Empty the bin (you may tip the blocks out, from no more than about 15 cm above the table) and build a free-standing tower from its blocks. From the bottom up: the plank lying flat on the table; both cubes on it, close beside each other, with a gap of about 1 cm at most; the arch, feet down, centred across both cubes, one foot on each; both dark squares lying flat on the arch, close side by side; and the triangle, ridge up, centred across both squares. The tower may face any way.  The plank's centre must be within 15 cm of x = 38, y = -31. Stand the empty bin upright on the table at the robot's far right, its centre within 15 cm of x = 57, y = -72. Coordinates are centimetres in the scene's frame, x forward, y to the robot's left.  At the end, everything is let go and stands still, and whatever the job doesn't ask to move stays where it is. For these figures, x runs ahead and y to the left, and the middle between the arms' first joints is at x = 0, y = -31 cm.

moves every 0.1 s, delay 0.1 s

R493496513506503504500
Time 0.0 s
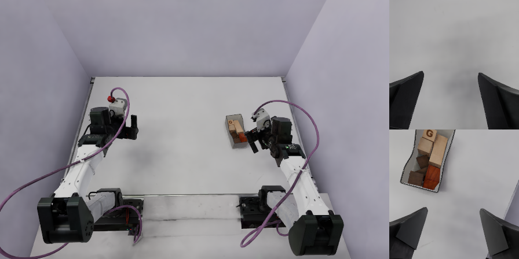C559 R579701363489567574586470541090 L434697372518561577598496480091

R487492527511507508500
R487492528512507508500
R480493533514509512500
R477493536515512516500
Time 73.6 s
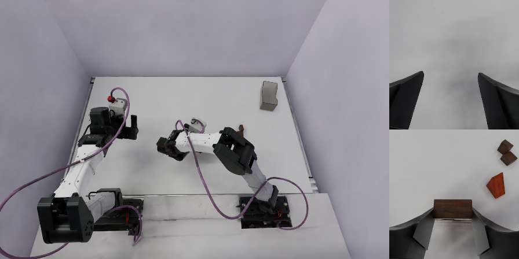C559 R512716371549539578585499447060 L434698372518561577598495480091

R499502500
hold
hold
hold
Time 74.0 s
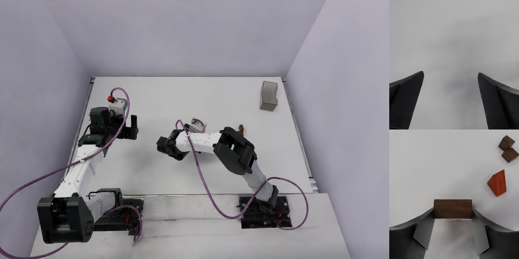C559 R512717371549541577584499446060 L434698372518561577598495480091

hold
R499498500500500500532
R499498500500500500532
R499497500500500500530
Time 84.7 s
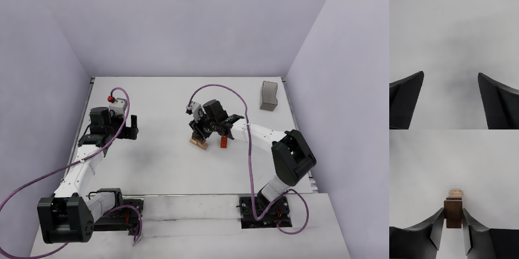C559 R508709372441571537554501584029 L434698372518561577598495480091

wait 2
R499502500
R498503501500500499490
R497506502
R497508502
R497506502
R498502502
R499501502
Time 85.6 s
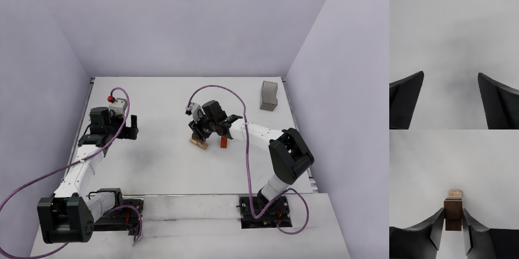C559 R508711372441572536554502584029 L434698372518561577598495480091

hold
hold
hold
hold
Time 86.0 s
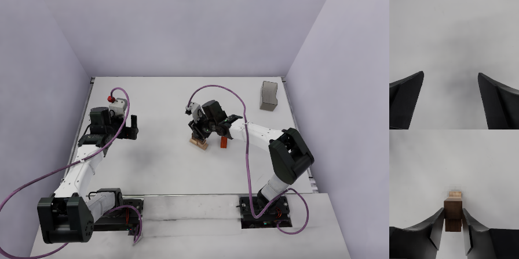C559 R508711373441572537554501584029 L434698372518561577598495480091

R501502500
R501502500
R501502499
R501502499
R501502499
R501502499
R501502499
R501502499
R501502499
R501502499
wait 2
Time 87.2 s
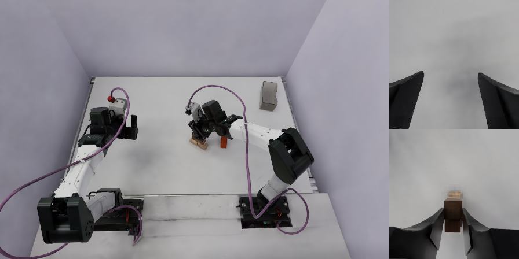C559 R508711373441572537554501584029 L434698372518561577598495480091

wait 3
R500499500500500500537
R500499500500500499537
R500498500500500499535
R500497500
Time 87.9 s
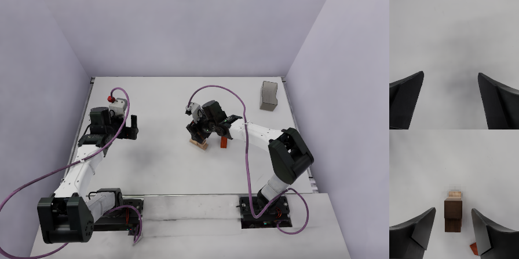C559 R508711373441572537554501584064 L434698372518561577598495480091

R507489490494498495500
R514481480488496491500
R525476487489492487500
R534475497492489485500
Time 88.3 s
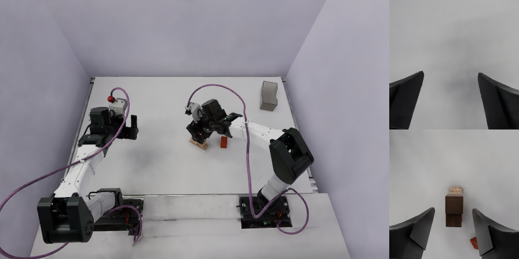C559 R509709371444576533553502585065 L434698372518561577598495480091

R544487501493486483500
R550498503493485480500
R550508500492483479506
R548511499492482479506
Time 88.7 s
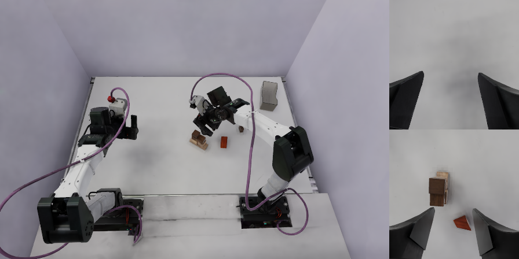C559 R520704376453584527545496589066 L434698372518561577598495480091

R548510501493481479505
R548508504494482479500
R548508506495482479500
R548509506495482479500
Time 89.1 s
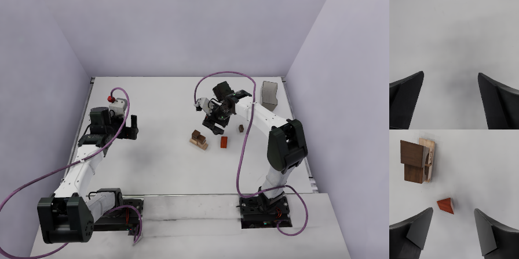C559 R533708380467593517531493595072 L434698372518561577598495480091

R548510506494482478500
R548510507494482478500
R548511508494482478500
R548511508495482478500
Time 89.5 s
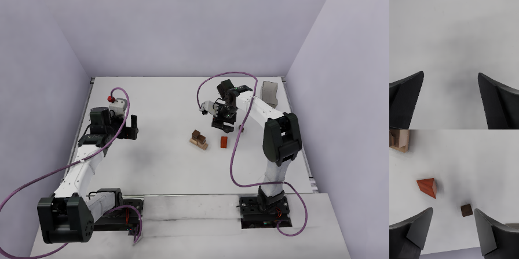C559 R546713385483598511514491599072 L434698372518561577598495480091

R546512509495483479500
R544513510495483479500
R538517508494483482500
R532518505493485484500
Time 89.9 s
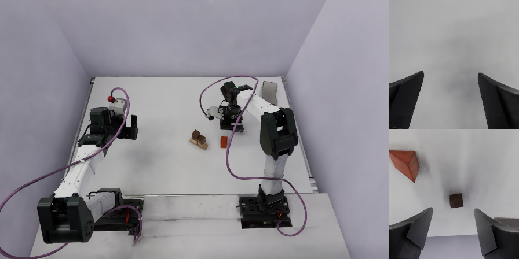C559 R558719389500600507498493600072 L434698372518561577598495480091

R523514502494488488500
R514513500495492492500
R507513498496495495500
R504513495496497497500
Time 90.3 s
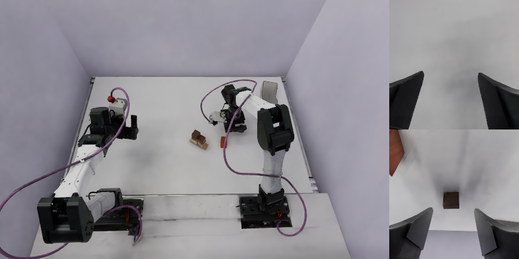C559 R563725391510599504486497599072 L434698372518561577598495480091

R504514493496499497500
R503513491496499497500
R503511492496500498500
R503510492496500498500
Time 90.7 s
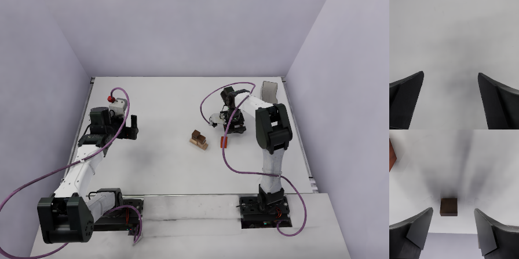C559 R564729392511599505485497599072 L434698372518561577598495480091

R503510492496500498500
R502510491495500498500
R503507491495500498500
R504504491496500498500
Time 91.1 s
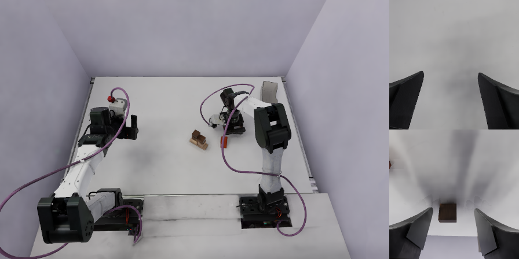C559 R564732392511599504485497599072 L434698372518561577598495480091

R504501491496500498500
R504500491496500498500
R504499490496500498500
R504499490496500498500
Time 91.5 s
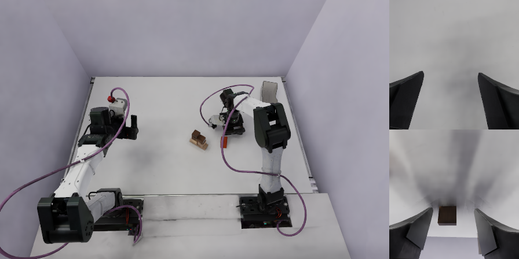C559 R564733392511599504485497599072 L434698372518561577598495480091

R504499491496500498500
R503499492496500498500
R502499494497500499500
R501499496
hold
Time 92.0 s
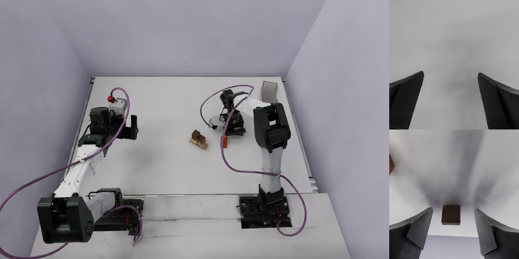C559 R564733391512599502485500599072 L434698372518561577598495480091

hold
hold
hold
R499499502
R499499502
R499499502
hold
hold
R499499502
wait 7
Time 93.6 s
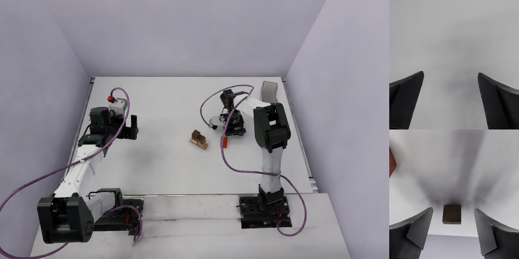C559 R564732391512599501485501599072 L434698372518561577598495480091

R500500500500500500460
R500500500500500500460
R500500500500500500460
R500500500500500500466
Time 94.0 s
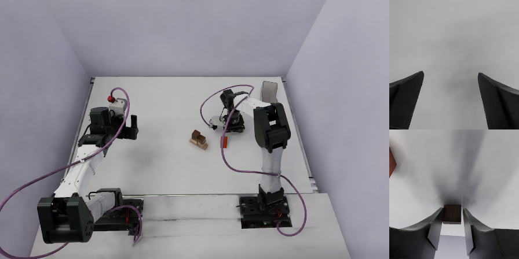C559 R564732391512599501485501599032 L434698372518561577598495480091

R500500500500500500471
R500500500500500500471
R500500500500500500472
R494488498499501506490
R488475496499502511490
R485465496501504518490
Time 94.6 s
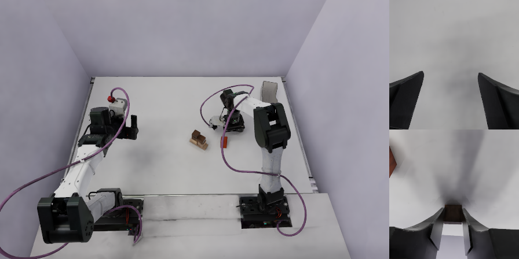C559 R564732391511599501485501599029 L434698372518561577598495480091

R484457495504506523490
R483453495507508526490
R481453495508510528490
R475460491507509528490
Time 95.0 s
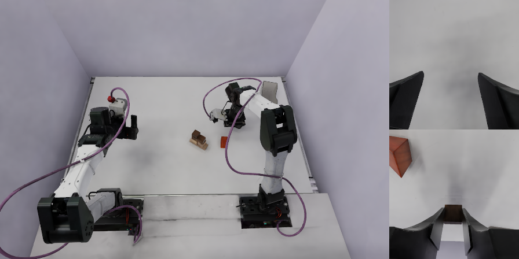C559 R560722391493600505490495599029 L434698372518561577598495480091

R471469486505509529490
R469473486506509529490
R467472490508510530490
R465471493510510530490
